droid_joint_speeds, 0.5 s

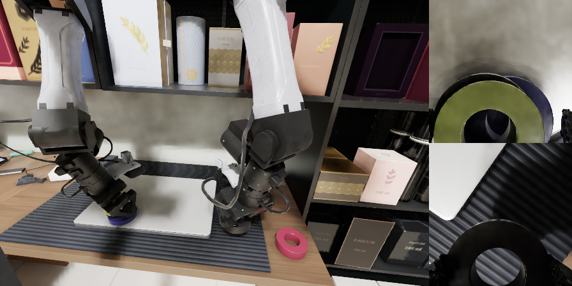R joints 41 184 71 44 1 5, 257 -22 76, 29 21 -93, 58 -81 0, 71. L joints 21 189 74 40 17 48, 286 281 51, 33 -21 -92, -50 -86 2, 93. Camera -81 11 398, 92 7 -38, 9 -100 4

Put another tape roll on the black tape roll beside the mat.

[-0.21, 0.10, -0.19, 0.24, 0.01, 0.00, 0.42, 0.00, 0.04, 0.05, -0.01, 0.00, 0.00, 0.00]
